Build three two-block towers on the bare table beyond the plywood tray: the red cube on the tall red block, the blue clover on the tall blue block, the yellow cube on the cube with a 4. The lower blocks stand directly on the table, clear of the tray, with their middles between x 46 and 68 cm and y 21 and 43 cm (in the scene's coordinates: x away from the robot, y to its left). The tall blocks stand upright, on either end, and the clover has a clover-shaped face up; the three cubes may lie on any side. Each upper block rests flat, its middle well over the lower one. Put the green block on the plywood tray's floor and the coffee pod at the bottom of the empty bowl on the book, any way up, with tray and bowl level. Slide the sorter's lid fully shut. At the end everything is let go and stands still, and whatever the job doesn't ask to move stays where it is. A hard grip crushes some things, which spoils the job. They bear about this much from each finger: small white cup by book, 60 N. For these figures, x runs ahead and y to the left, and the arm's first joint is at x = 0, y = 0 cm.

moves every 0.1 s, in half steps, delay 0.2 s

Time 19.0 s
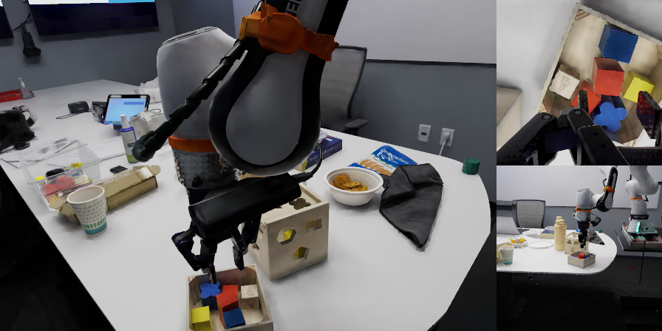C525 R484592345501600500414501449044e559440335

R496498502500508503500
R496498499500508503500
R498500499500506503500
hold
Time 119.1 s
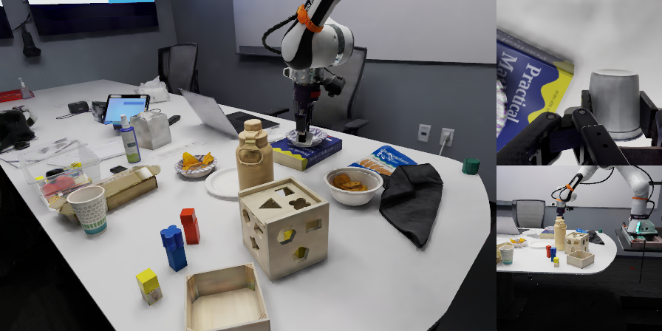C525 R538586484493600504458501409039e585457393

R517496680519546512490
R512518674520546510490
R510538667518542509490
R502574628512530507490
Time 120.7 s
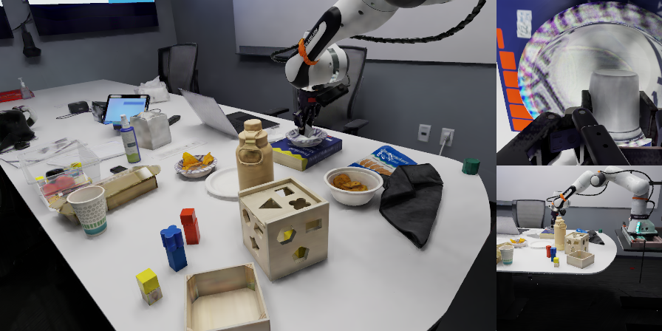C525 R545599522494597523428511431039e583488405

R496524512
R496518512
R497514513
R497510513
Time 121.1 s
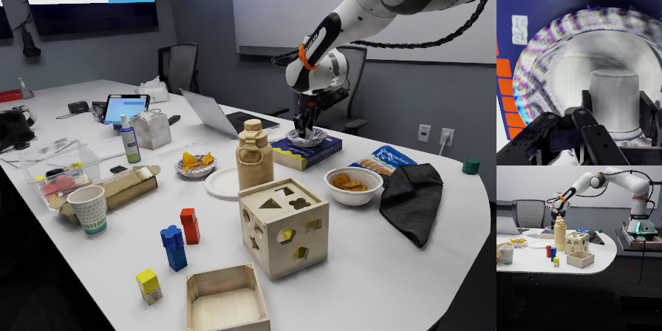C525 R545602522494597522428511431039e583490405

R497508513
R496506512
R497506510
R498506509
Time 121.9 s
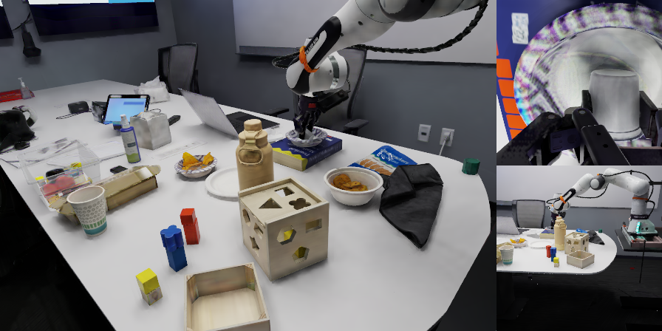C525 R545603524492597523427510432039e584493406

R498498496
R500498497
R501498496
R502498497
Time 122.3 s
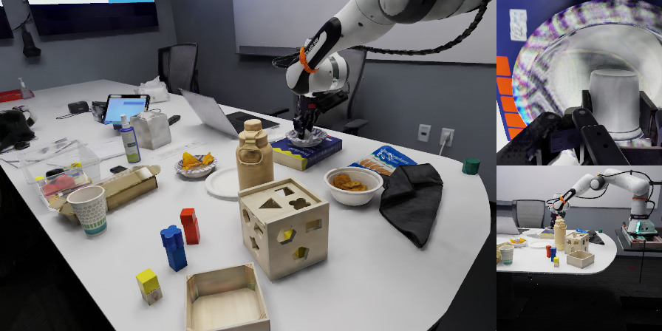C525 R544603524492597523428510432039e584494406

R502498497
R502498497
R502498497
R502498497
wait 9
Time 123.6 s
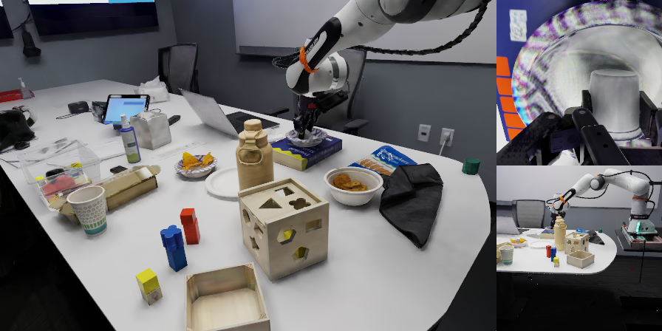C525 R544603524492597523428510431039e584493406

hold
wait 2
R501502498498500499524
R501502498498500499524
R501500498500500500524
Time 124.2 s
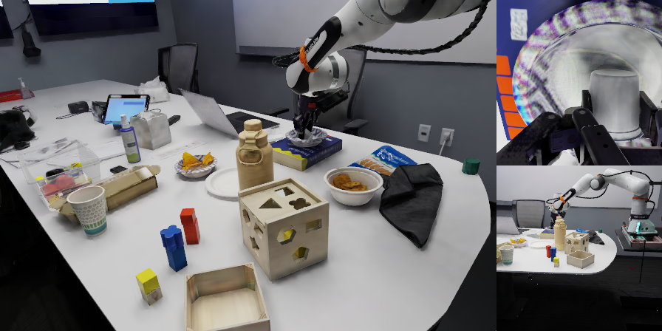C525 R544603524492597522428510431039e584493406

R500500500501500498517
R500500500501500498509
hold
hold
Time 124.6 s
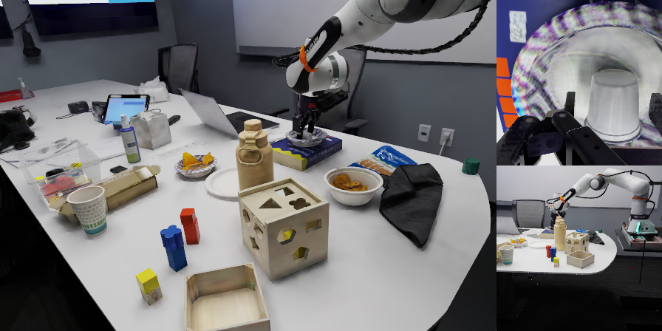C525 R544603524492597522428510431063e584493406

hold
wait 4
R501478496
R506458489
R516432482500500500500
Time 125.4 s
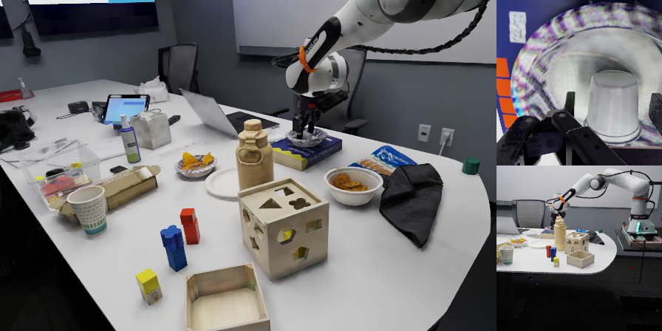C525 R544603523492597522428510431063e584491406

R528416476499498502500
R565432462496490499500
R599454450494482498500
R629480435493476499500
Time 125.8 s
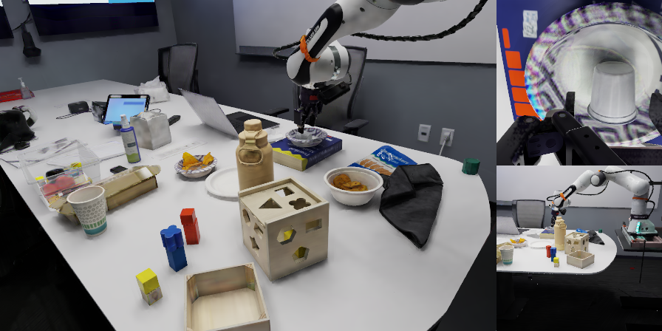C525 R547594522493597522429511431063e586483405

R640496424492474501500
R639500416492472501500
R633496411492470501500
R627490411492470501491
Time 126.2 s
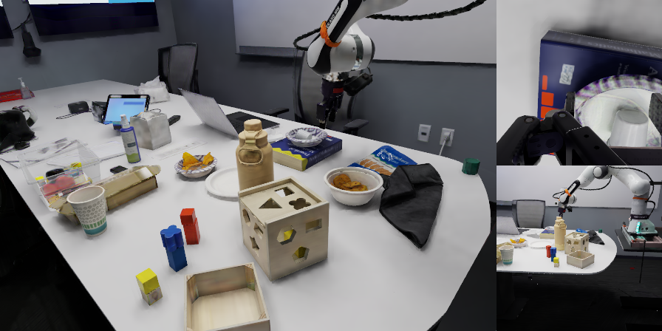C525 R569593514494598517437510423063e594470403

R623488413494470501491
R625486417494470501493
R625486420496470499500
R627488424496470499500
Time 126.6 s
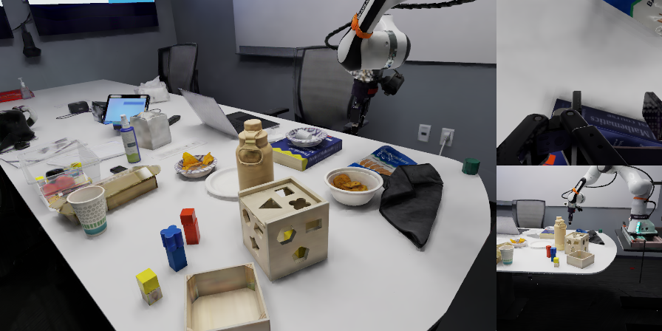C525 R590593502494599511448506415054e605460401

R626488429497470498500
R627488431497472498500
R627488434500472497500
R627488437500470497500
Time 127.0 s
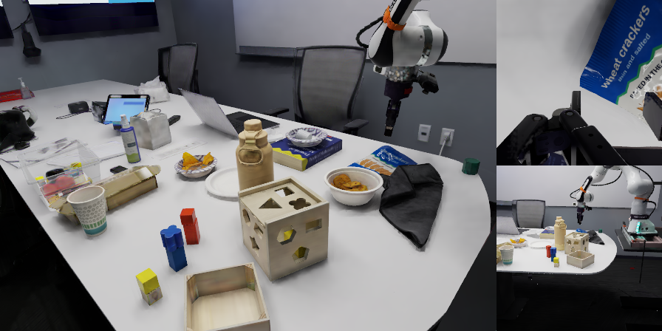C525 R612594489494600505459502409055e615453397

R628490440500470497500
R628490443501470496500
R629490445501470496500
R622490450501472496500
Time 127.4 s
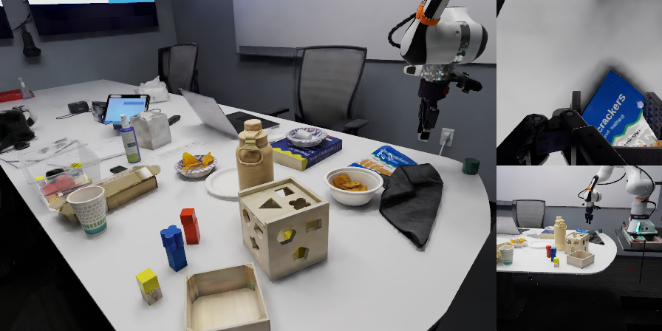C525 R633594477496600501471500404055e624448393

R616490456501474496500
R599498468502476494500
R584506477504478495500
R552522495505484496500
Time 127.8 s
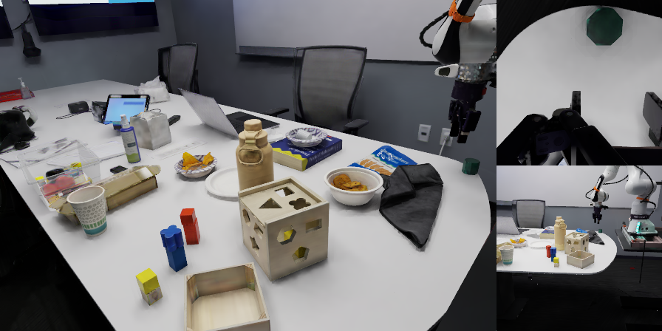C525 R652594466499600498483498402055e631446389

R529536508504490498500
R512530520506494499500
R506524528506494499500
R508516532506494499500
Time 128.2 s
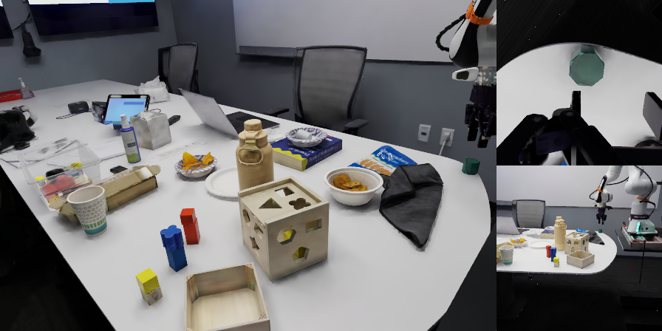C525 R658597462500600497487497401055e634446388

R507510533506496499500
R509506535506496499500
R509506535506496499500
R507508531506496499500
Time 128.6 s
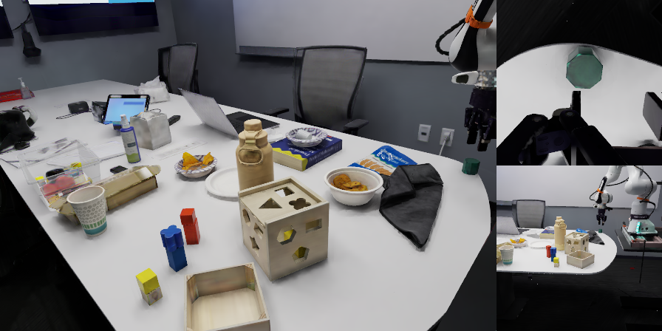C525 R658598462500600498488498401055e635447389

R506508525
R505508516
R504504508
hold
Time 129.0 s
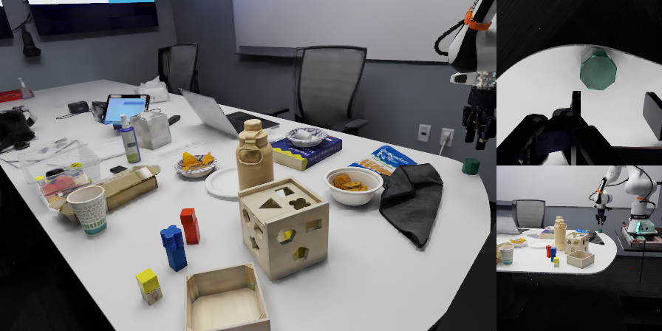C525 R658599465500600500490500401055e636448390

hold
R497496498
R497496498
R498498496
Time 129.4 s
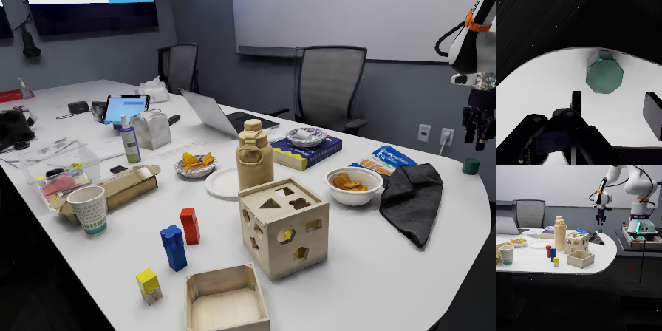C525 R659599466500600500490500401055e636449390

R498498496
R498498496
R498498496
R498498496
R498498496
R498498496
R498498496
R498498496
R498498496
R498498496
R498496496
R500496497
R500496497
R500496500
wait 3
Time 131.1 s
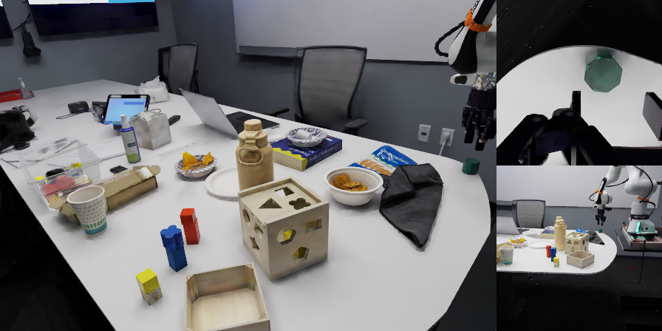C525 R658599466500600500490500401055e636449390

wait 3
R504514498498508499500
R507528501498516499500
R509536502500516500500
R508544506500514500500
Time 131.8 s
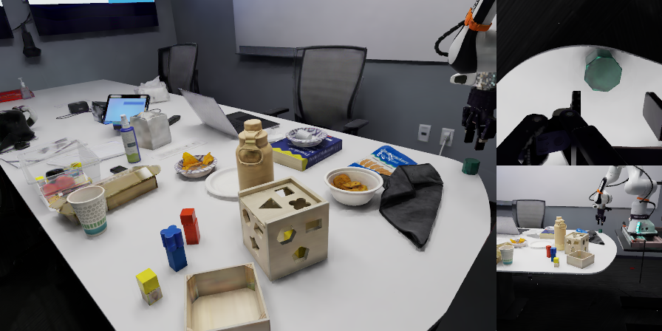C525 R659599465500600500488500401055e636449390

R507548511502510501500
R509548515502508501500
R508548519502506501500
R510546523
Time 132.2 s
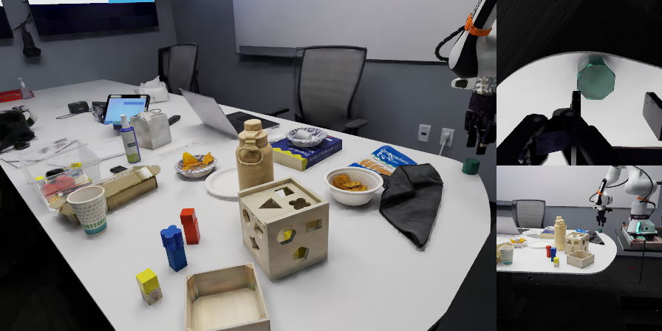C525 R659603463500600499484499401055e636451392

R509538525
R509532525
R507524523
R507520523
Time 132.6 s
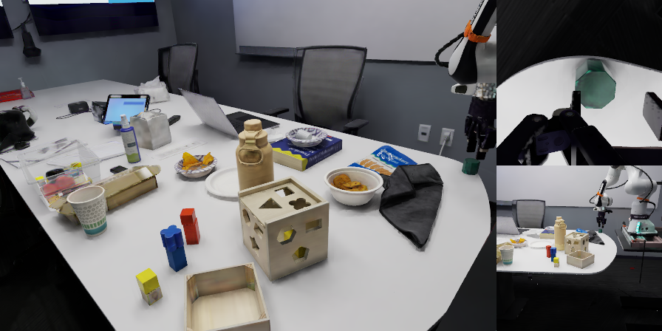C525 R660606463500600498483498401055e637453393

R506520522
R506520522
R504520518
R503516512
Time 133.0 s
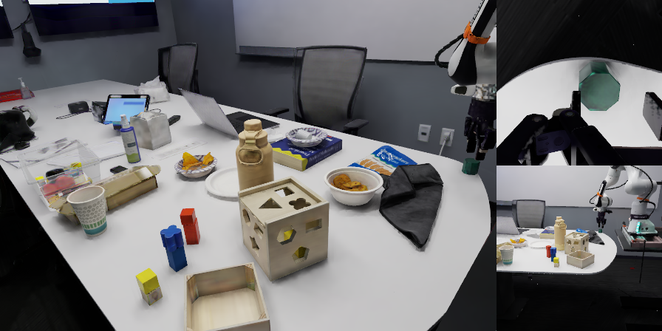C525 R660607465500600499483499402055e637454394

R502518507
R500518503
R500520500
R498518499
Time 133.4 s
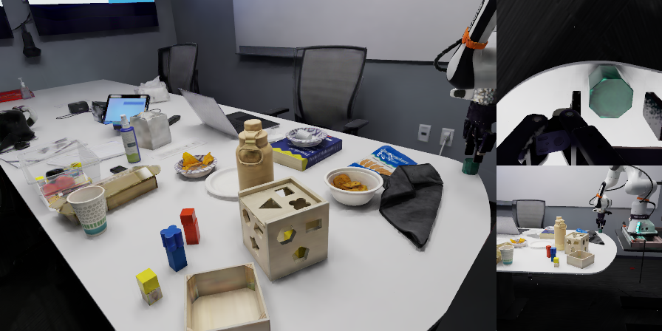C525 R661610466500600499481499402055e638457396

R498516499
R500514500
R500514500
R500514500
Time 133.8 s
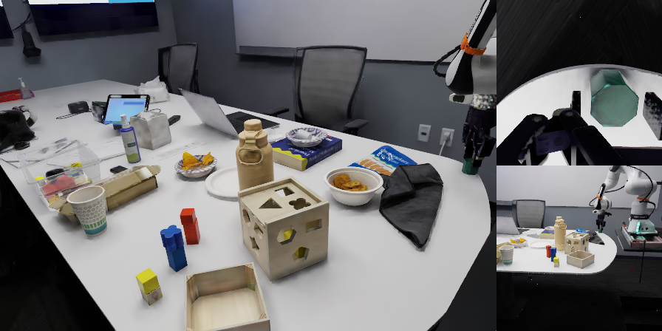C525 R661614466500600499481499402055e639460397

R498508499
hold
hold
R498494499
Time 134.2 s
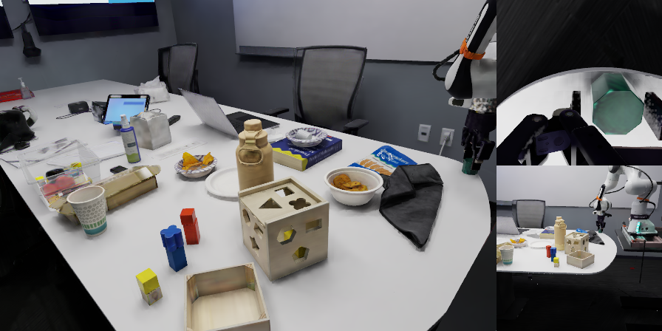C525 R661616466500600500481499402055e639461398

R500494497
R500494497
R500494497
R500494497
R500494497
R500494497
R500494497
R500494497
R498494496
R498496496
R498498493
R498498493
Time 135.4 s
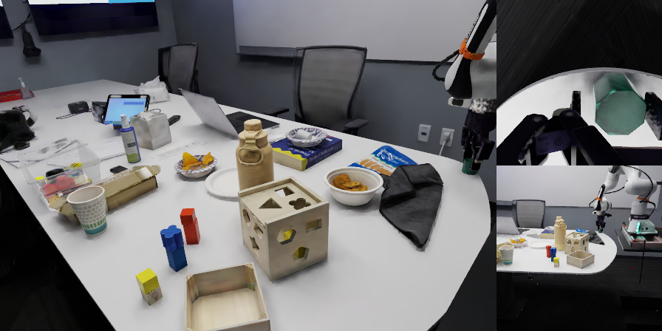C525 R661616467500600500481500402055e639461398

R498500493
R499498494
R498498496
R500498497
hold
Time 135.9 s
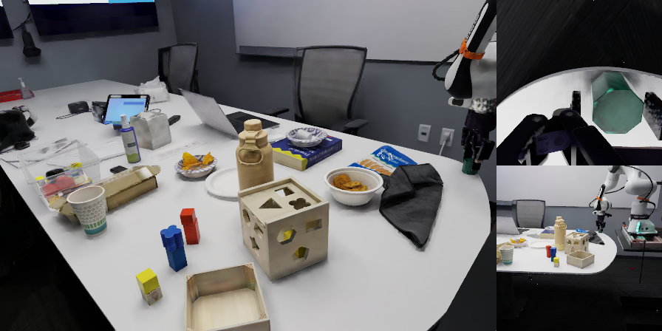C525 R661615466500600500481500402055e639461398

hold
hold
hold
R502502501500500500460
R502502501500500500460
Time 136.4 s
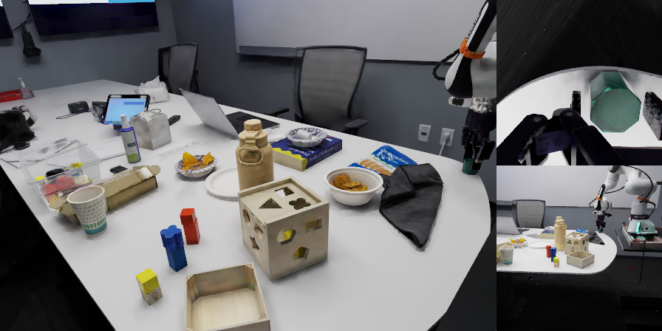C525 R660615466500600499481499402055e639461398

R502502501500500500460
R500502500500500500460
R500502500500500500463
R500502500500500500463
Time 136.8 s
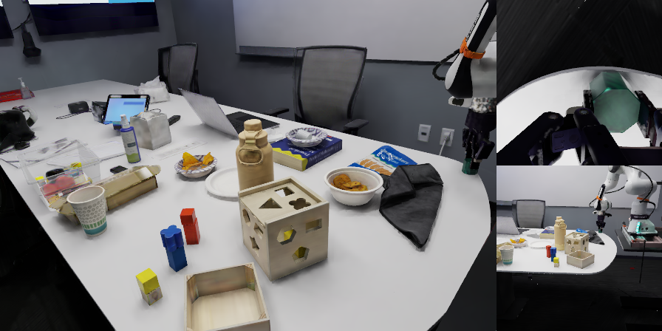C525 R661615466500600500481500402037e639461398

R500502500500500500463
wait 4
R498480493
R495458486
R495426486
R494400488
